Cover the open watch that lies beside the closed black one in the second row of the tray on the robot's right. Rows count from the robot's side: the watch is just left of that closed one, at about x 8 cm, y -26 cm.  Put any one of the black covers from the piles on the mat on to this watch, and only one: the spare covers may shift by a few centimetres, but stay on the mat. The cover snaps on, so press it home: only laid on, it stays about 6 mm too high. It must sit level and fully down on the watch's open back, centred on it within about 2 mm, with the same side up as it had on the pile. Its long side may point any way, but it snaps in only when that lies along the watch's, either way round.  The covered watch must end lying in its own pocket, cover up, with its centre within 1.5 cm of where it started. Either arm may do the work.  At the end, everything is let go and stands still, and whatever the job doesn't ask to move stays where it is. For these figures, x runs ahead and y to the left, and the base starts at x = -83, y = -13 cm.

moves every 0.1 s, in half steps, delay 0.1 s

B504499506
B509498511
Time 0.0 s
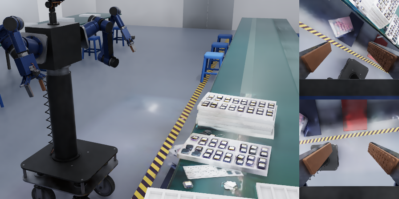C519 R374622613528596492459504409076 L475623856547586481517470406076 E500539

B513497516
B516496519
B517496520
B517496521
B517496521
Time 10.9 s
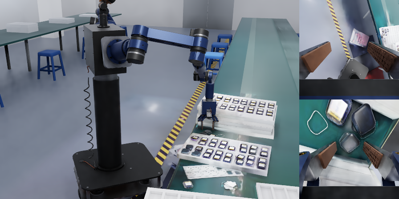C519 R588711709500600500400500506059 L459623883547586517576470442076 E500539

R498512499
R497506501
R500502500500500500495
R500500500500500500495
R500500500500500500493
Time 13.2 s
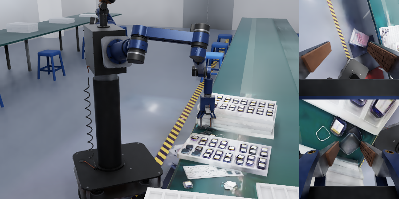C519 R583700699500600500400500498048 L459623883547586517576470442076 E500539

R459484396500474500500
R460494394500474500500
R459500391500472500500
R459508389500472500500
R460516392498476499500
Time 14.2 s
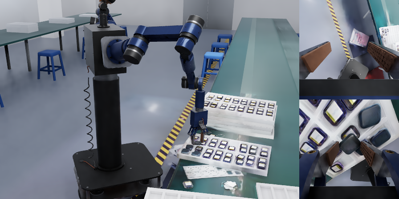C519 R565704652500600500410500457048 L460623883547586517576470442076 E500539

hold
hold
hold
R504502489
R509506480
R509508482500502500500
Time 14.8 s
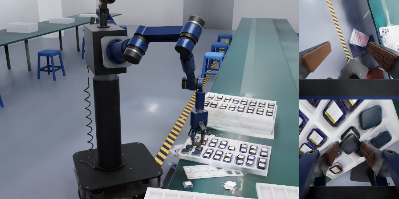C519 R566705651500600500410500456048 L460623883547586517576470442076 E500539

R507508486
R503508491
R501508498
R500504500
hold
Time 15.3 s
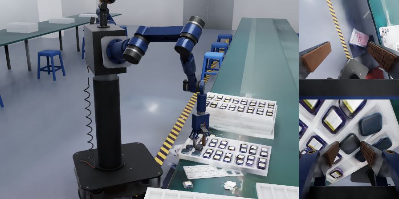C519 R567706649500600500410500457048 L460623883547586517576470442076 E500539

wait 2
R500502500
R500504500
R500506500
R500506500
R500504500
R500504500
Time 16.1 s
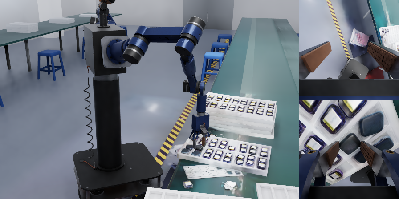C519 R567707648500600500410500457048 L460623883547586517576470442076 E500539

R500504500
hold
R500502500
R500502500
R500504500
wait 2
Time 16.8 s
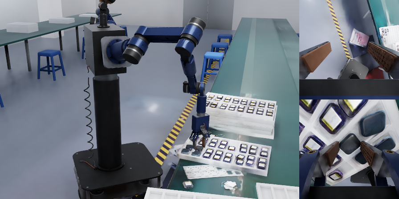C519 R567708649500600500410500457048 L460623883547586517576470442076 E500539

R500502500
hold
R500502500
R500500500
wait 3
R500502500500500500514
R500502500500500500509
R500500500500500500505
hold
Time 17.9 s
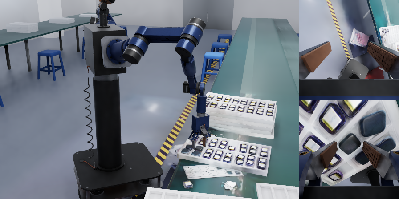C519 R567709648500600500410500457057 L460623883547586517576470442076 E500539

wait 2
R501480496
R503458491
R518440468
R530430447
R536440430501502498507
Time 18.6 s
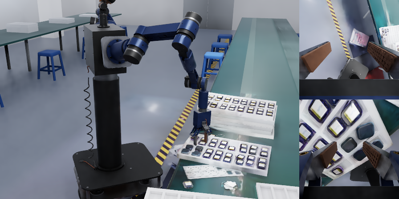C519 R569699644500600500410499456057 L459623883547586517576470442076 E500539

R540452423501502498507
R531468439500502500506
R521482459
R509492480
R502498494
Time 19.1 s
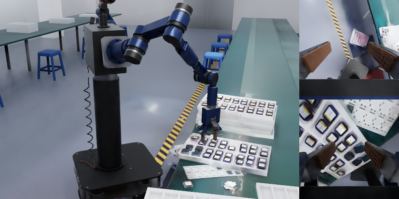C519 R576690629500600500410500457063 L459623883547586517576470442076 E500539

hold
hold
hold
hold
hold
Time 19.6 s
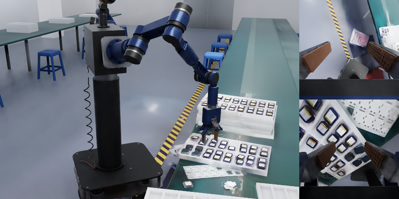C519 R577690628500600500409500457063 L459623883547586517576470442076 E500539

hold
hold
hold
hold
hold
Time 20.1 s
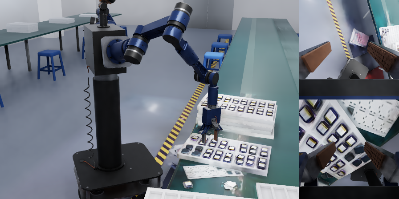C519 R577690628500600500410500457063 L459623883547586517576470442076 E500539

hold
hold
hold
hold
hold
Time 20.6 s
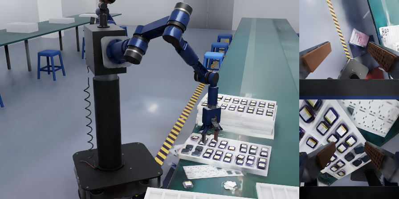C519 R577690628500600500410500457063 L459623883547586517576470442076 E500539

done
